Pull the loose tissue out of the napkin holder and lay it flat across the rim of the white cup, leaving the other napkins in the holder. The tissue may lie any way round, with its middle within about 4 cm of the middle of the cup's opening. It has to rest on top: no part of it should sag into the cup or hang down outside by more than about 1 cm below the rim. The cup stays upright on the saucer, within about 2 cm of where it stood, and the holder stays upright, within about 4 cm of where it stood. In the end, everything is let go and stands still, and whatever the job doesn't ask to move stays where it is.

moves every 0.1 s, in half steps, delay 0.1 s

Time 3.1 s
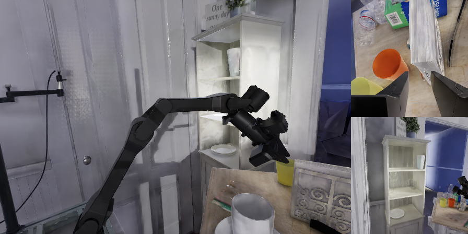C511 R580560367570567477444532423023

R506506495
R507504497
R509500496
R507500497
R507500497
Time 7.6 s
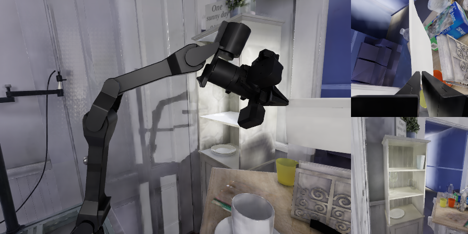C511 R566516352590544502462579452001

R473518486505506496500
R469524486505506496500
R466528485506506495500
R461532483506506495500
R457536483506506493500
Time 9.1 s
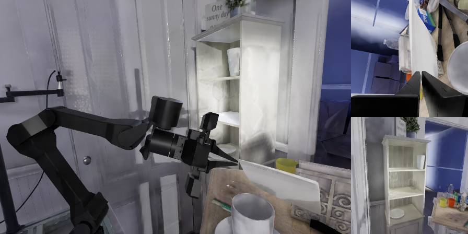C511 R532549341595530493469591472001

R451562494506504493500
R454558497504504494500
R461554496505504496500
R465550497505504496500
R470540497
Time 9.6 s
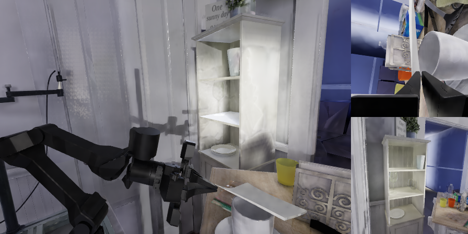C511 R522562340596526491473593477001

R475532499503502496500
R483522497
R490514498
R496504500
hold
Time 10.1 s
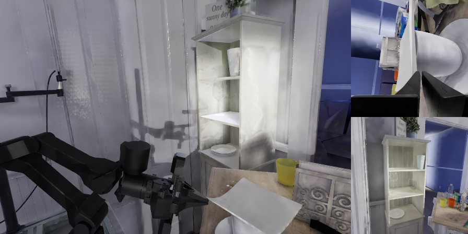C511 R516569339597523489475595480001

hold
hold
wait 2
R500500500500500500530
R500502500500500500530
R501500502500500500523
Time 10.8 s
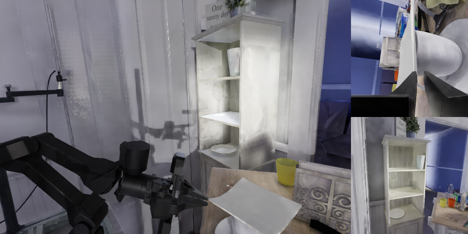C511 R516569339597523489475595480018

hold
hold
hold
hold
R489496501500500500517
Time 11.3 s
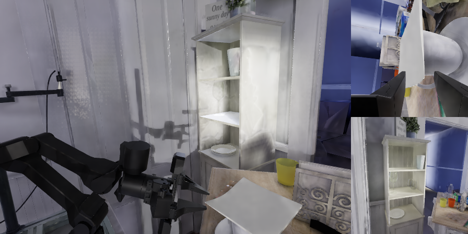C511 R516569340597523490475595480030

R479496501500500500517
R473496504500500500507
R476498505
R479490503500500500513
R479484503500500500513
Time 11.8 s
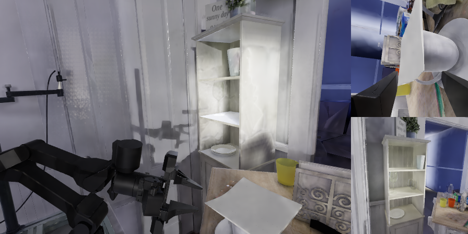C511 R511568340597523489475595480051

R479478503500500500506
R486484502
R492480502500500500508
R494474501500500500508
R494470501500500500505
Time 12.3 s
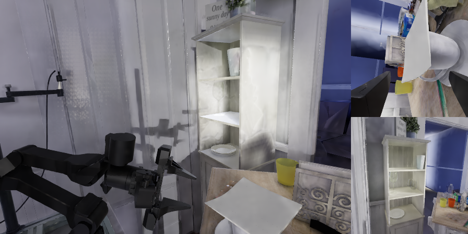C511 R508563341597523489475595480067

R495474503
R496486502
R498496501
hold
hold
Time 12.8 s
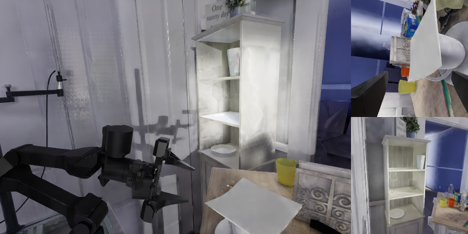C511 R507559341597523489475595480069

hold
hold
hold
hold
hold
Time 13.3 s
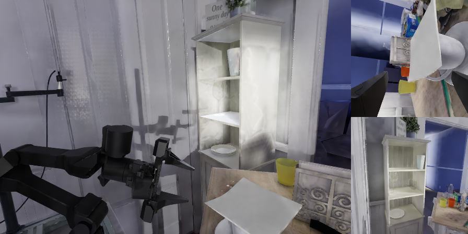C511 R507559341597523489475595480069

hold
hold
hold
hold
hold
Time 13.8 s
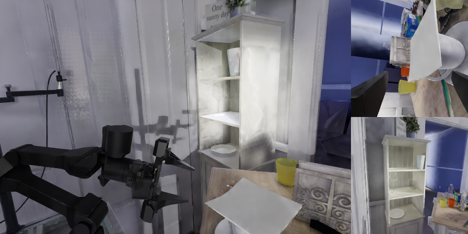C511 R507559341597523489475595480069

done
